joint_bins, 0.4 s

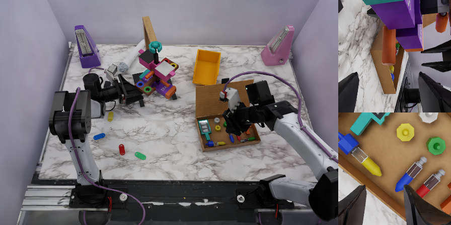R joints 17 68 51 -44 -20 -28, 239 -180 120, 32 48 -82, 79 -62 -5, 32. L joints 5 113 47 52 68 -64, 389 166 110, 42 -90 -11, -15 -19 97, 52. Camera -175 60 936, 50 -1 -87, 0 -100 1

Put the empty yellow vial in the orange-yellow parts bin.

126 161 144 103 106 66 95 128 128 128 128 128 128 158
